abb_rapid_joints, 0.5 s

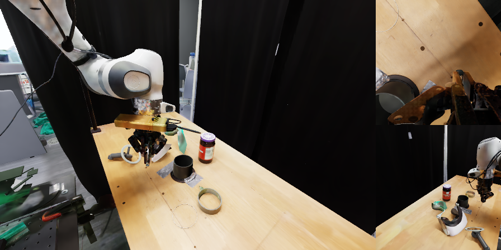R joints 24 5 -9 -140 -7 138 -33, 434 103 118, -13 -13 -98, -81 59 3, 10. Camera 320 -324 480, 48 75 -46, 85 -52 4
MoveAbsJ [24.4,5.2,-9.1,-139.6,-7.2,137.5,-33.5], vmax, fine, tool0;
g_MoveTo 9.8;

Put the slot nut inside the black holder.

MoveAbsJ [19.8,13.4,-8.5,-129.8,-0.3,142.1,-49.4], vmax, fine, tool0;
g_MoveTo 0.0;
